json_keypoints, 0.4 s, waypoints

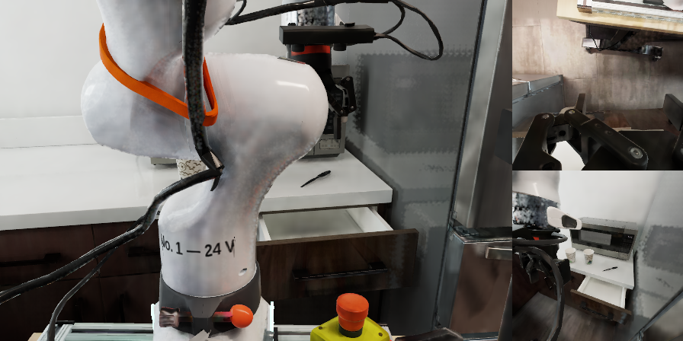R 264 -143 240, -22 -5 -97, -11 99 -2, 88. Camera -445 -66 443, 94 2 -34, 2 -100 -1
{"arm": {"points": [290.4, -136.8, 356.5, 269.9, -196.2, 241.0, 257.7, -89.4, 238.3]}}

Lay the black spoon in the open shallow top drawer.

{"arm": {"points": [328.3, -143.0, 350.6, 305.4, -181.0, 234.5, 298.1, -117.0, 232.9]}}
